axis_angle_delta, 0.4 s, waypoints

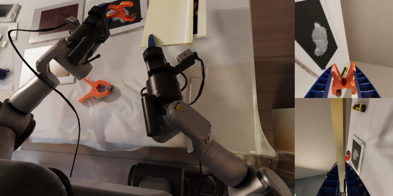R 484 -44 165, 95 25 -21, -20 -6 -98, 10. L 642 137 127, 90 -16 -41, 39 -14 91, 43. Camera 158 -199 699, 24 27 -93, 6 -96 -26

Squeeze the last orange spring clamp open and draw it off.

right position: -1.6 -2.1 -1.0; rotation: -0.01 -0.02 1.00 1.7; gripper: 0.0
left position: -1.5 1.3 -0.5; rotation: 0.01 0.99 0.15 6.7; gripper: 0.0
